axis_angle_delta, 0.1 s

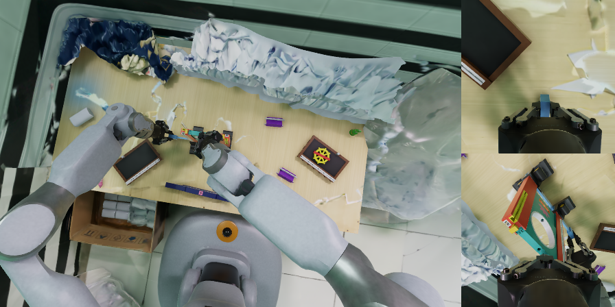R 567 134 237, 38 39 -84, -80 60 -8, 0. L 565 285 22, 1 -25 -97, 100 1 1, 16. Camera 473 15 987, 6 2 -100, 15 -99 -1

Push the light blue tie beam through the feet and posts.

right position: -0.3 0.0 -0.5; rotation: -0.31 0.90 0.30 0.6
left position: 0.0 -0.2 0.0; rotation: -0.87 0.12 -0.47 0.1; gripper: 1.3
